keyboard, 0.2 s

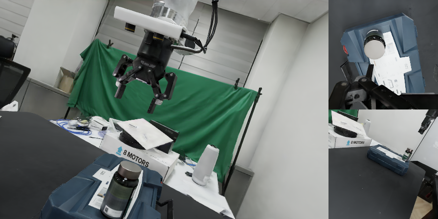R -67 31 378, -3 100 3, -96 -3 28, 84. Camera 375, 1 3 100, 93 -37 0

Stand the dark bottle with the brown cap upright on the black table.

> d10 f15 w2
